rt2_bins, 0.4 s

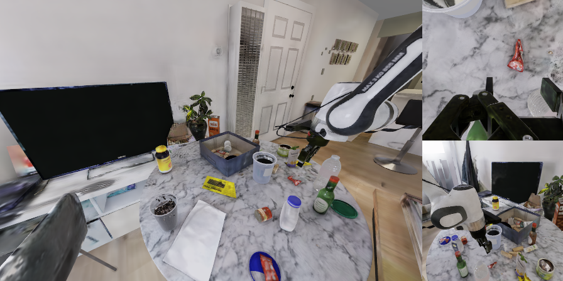R 409 -121 151, 15 -1 -99, -18 -98 -1, 60. Camera 331 531 529, 65 -61 -45, -69 -72 -3

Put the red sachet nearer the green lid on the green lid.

0 129 106 86 130 129 88 82
